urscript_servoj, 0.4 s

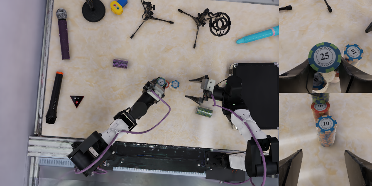R joints 10 96 39 18 -65 -35, 314 -102 79, 16 95 -26, 98 -18 -3, 66. L joints -44 93 29 55 -7 -1, 331 30 109, 80 -57 -17, -58 -82 -1, 39. Camera 217 116 1281, 5 0 -100, 7 -100 0
servoj([0.1701, 1.6668, 0.6843, 0.3200, -1.1347, -0.6104]) # right
rq_move(66) # right
servoj([-0.7593, 1.6280, 0.5023, 0.9635, -0.1282, -0.0132]) # left
rq_move(146) # left

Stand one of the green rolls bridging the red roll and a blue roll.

rq_move(69) # right
servoj([-0.7599, 1.6280, 0.5001, 0.9674, -0.1307, -0.0180]) # left
rq_move(166) # left
